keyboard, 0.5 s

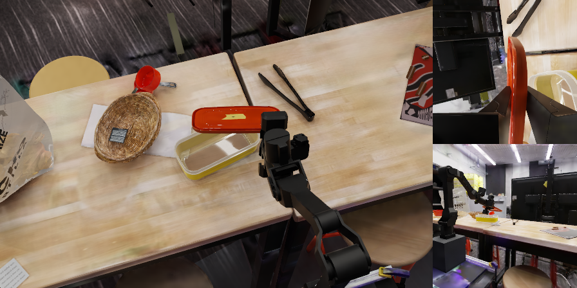R 119 1129 713, -8 39 92, 0 92 -40, 10. Camera 1292, -1 86 51, 100 1 0

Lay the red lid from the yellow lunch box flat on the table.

> d106 r6 w1 k4 e7 j1 x10
